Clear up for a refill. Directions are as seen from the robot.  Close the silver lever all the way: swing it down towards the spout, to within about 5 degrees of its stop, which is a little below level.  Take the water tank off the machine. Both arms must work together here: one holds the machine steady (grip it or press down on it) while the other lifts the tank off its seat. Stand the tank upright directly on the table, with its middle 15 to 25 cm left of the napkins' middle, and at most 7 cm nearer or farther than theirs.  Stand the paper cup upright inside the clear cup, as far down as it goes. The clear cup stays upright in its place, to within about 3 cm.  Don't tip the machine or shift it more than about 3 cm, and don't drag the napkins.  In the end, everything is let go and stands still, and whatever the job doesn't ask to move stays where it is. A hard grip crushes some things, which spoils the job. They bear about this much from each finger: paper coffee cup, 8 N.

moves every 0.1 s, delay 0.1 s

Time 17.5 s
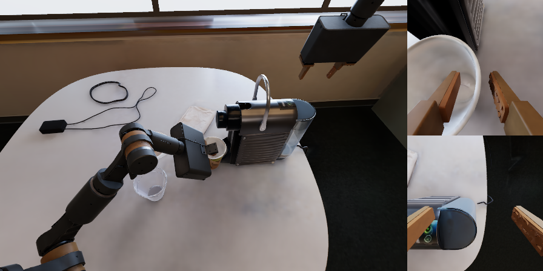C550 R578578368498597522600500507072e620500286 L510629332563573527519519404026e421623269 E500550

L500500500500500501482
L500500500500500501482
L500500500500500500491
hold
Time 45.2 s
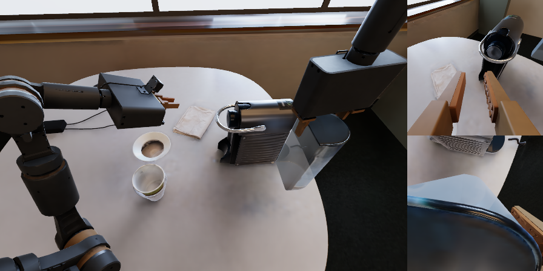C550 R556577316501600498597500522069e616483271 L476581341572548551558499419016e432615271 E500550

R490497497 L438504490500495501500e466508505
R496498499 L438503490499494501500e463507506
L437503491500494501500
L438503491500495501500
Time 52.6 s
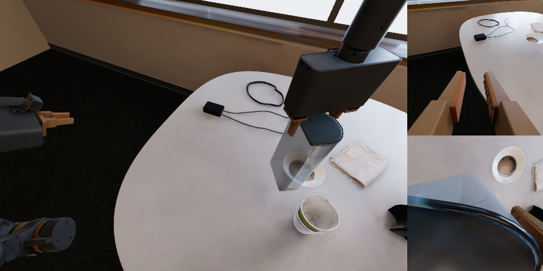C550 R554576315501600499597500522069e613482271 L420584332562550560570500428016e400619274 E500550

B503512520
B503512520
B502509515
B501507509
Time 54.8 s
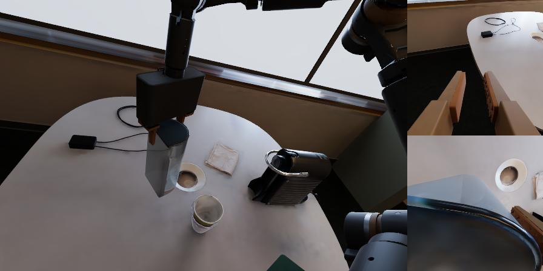C538 R498579343502600499569499573069e571487337 L378586264512550586599500486016e398622206 E460544

R513502548500509500490
R513503549500509500490e506507509
R513503549500509500490e504507508
R514502550500509500490
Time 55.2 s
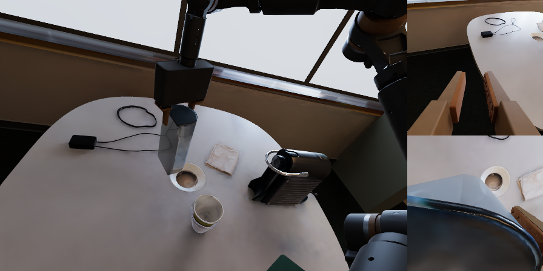C538 R503580365502600499578499563069e574491342 L378586264512550586599500486016e398622206 E460544

R514502550500509500490
R513502550500509500490
R513507549500510500490
R513512549500510500490
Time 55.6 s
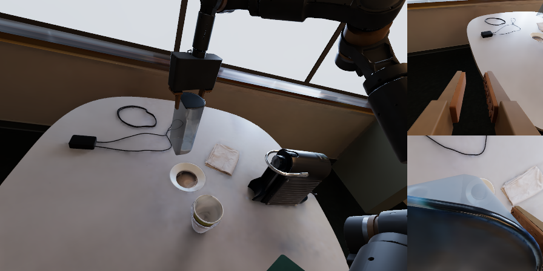C538 R509581387502600499586499551069e573498348 L378586264512550586599500486016e398622206 E460544

R511522544500505500490
R509531540
R509535534
R508537530e487527512
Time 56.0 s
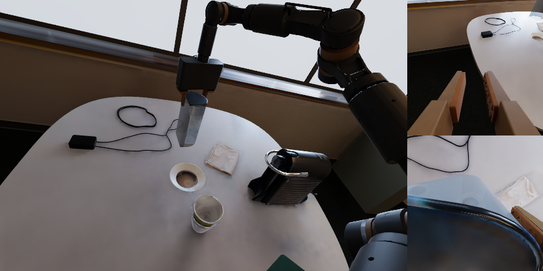C538 R513593404502600499588499547069e570509354 L378586264512550586599500486016e398622206 E460544

R505533522e488523508
R505530516
R502527508
R501525502
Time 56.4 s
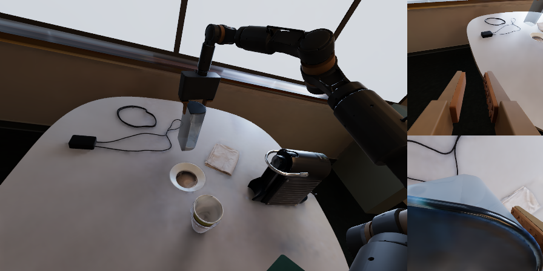C538 R516606412502600499588499547069e568517358 L378586264512550586599500486016e398622206 E460544

R500518500
R500513500
R500510500
R501509500
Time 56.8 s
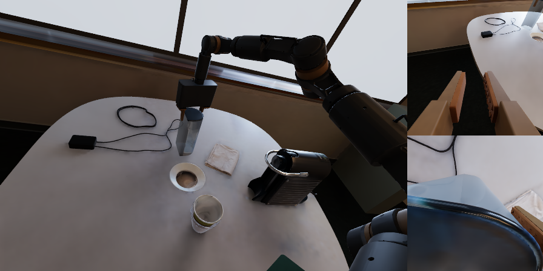C538 R515612411502600499588499548069e567520359 L378586264512550586599500486016e398622206 E460544

R500507500
R500506500
R500504500
hold
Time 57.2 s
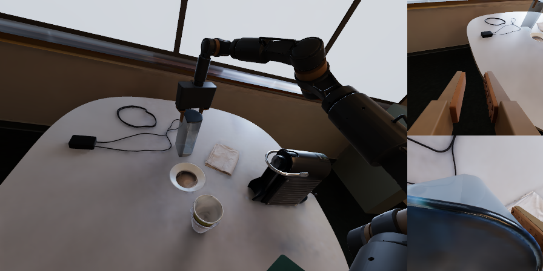C538 R515613412501600499588500547069e567521360 L378586264512550586599500486016e398622206 E460544

hold
hold
R500500500500500500514
hold
hold
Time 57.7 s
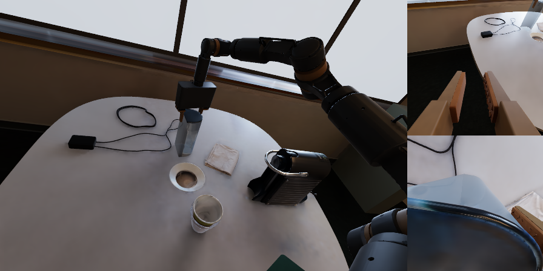C538 R514613412501600499588500547076e567521360 L378586264512550586599500486016e398622206 E460544

hold
hold
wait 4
R499496501
R499491503
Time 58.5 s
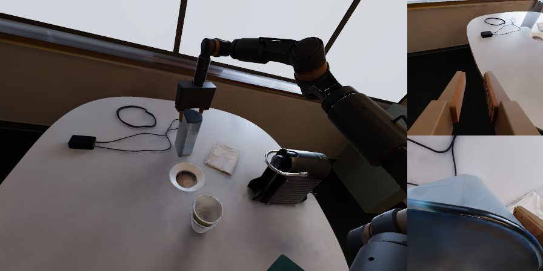C538 R515613412501600499588500547074e567521359 L378586264512550586599500486016e398622206 E460544

R498483504
R497477504
R501468499
R505461493
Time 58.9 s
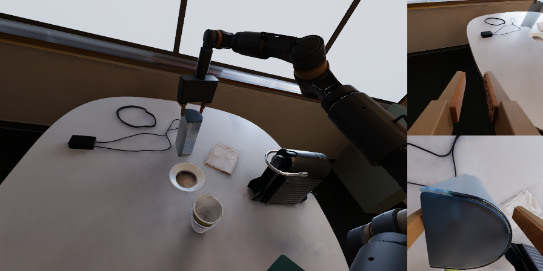C538 R515603413501600499588500547074e568517358 L378586264512550586599500486016e398622205 E460544

R515470479
R525482466
R522488472
R514492483
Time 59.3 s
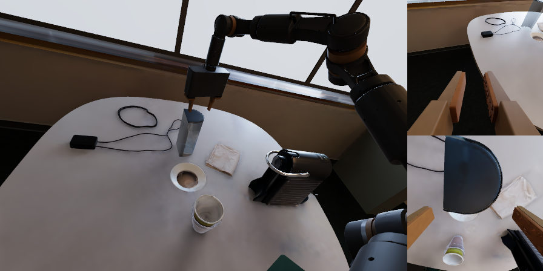C538 R522593402501600499588500547074e578505354 L378586264512550586599500486016e398622205 E460544

R506497493
Re498497497
Re496498498
hold
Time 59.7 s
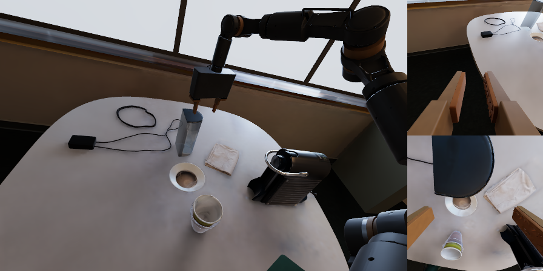C538 R525593400501600498588500547074e581502353 L378586264512550586599500486016e398622206 E460544

hold
hold
hold
hold
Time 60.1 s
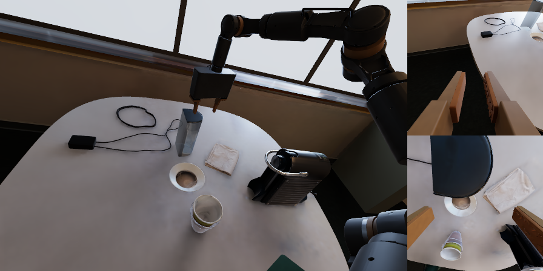C538 R525593400501600498588500547074e581502352 L378586264512550586599500486016e398622206 E460544

hold
hold
hold
hold
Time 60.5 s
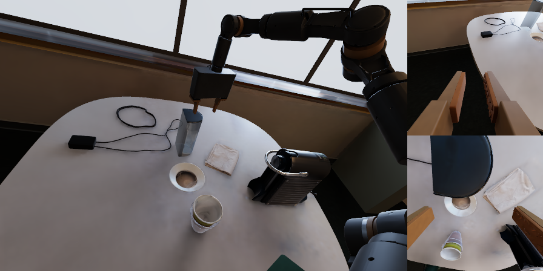C538 R525593400501600498588500547074e581502352 L378586264512550586599500486016e398622206 E460544

hold
hold
hold
hold
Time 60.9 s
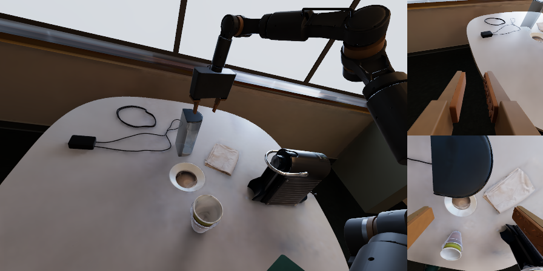C538 R525593400501600498588500547074e581502352 L378586264512550586599500486016e398622206 E460544

done
